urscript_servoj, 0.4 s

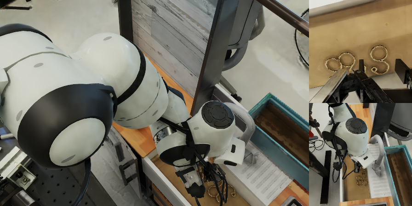R joints 5 72 -12 -91 25 160 -14, 603 -96 71, -1 -5 -100, 15 99 -5, 54. Camera 306 -251 1033, 30 38 -87, 79 -61 0
servoj([0.0817, 1.2512, -0.2038, -1.5875, 0.4323, 2.7913, -0.2435])
rq_move(99)

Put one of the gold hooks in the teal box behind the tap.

servoj([0.0806, 1.3362, -0.1979, -1.5079, 0.4305, 2.7965, -0.2271])
